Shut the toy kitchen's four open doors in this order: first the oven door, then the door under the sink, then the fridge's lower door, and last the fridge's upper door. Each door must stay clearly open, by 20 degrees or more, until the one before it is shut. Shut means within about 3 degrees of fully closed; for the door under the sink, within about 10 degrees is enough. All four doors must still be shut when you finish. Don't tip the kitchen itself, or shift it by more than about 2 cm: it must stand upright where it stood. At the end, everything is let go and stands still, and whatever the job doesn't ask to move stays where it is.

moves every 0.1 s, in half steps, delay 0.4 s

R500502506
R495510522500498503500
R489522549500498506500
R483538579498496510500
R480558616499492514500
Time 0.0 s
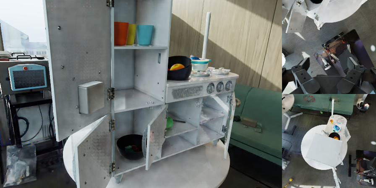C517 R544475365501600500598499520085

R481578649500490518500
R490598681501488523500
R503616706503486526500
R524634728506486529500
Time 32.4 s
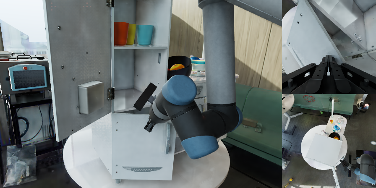C517 R513578418482563576551440562001

R518508543505490503499
R518508543505490503499
R513508544504490502499
R512508545504490502499
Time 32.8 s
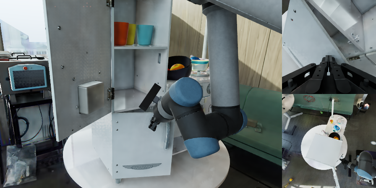C517 R515579423479561577549439562001

R509508545503490500499
R502506546503492500499
R499506545503492500499
R493504542503492500499
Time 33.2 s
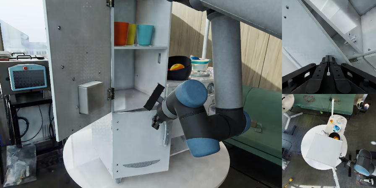C517 R517579428475559577547438563001

R491504539500494500499
R492504531
R492506525
R494504518
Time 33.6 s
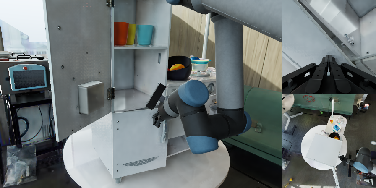C517 R517579434472557577545437563001

R495502512
R501494502
R506488492
R510482481504506502499
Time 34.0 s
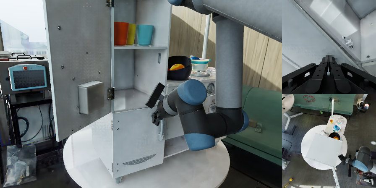C517 R516580438471557576544437564001

R512478471507512502499
R514474464511520504499
R513474460511524504499
R513476460511526504499
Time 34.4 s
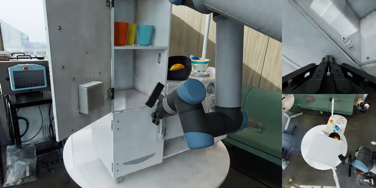C517 R516579438471557576544437564001

R512478461511526504499
R508486469508520504499
R506492476506514500499
R504498483503508500499
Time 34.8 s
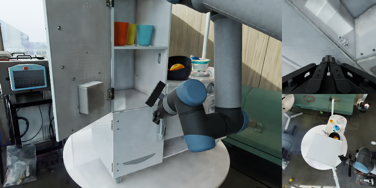C517 R518576434476553581550435557001

R502502490
R502502493
R502504493
R500504494
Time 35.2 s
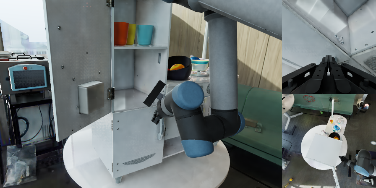C517 R519574432482550585555434551001

R502504496
hold
hold
hold
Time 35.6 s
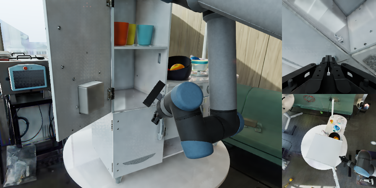C517 R519574431483550585555433550001

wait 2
R489500496499498498499
R459504479499494493499
R415508451497488484499
R364508416498480473499
R316504375501472460499
R279494327504464452499
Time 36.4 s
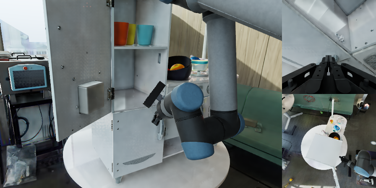C517 R519575430483551584555434551001

R320490354505470459499
R310478317510466455499
R309466285515462453499
R348468322513470463499
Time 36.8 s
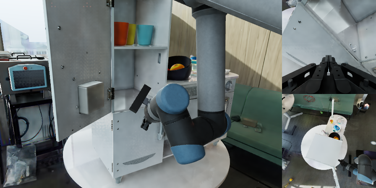C517 R502576419482554582542428556001

R344456289518466459499
R354444270523464459499
R387450316520472468499
R396444305521472469499
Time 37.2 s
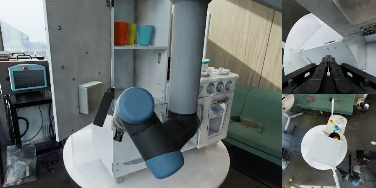C517 R479575397480555581519421558001

R414444319522474474499
R431450349519478479499
R450462391514484486499
R469472432509490492499
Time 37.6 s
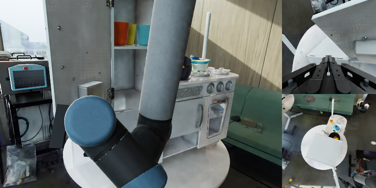C517 R464570373478552583499415553001

R482480463505494496499
R490486482
R494488492
R495490497
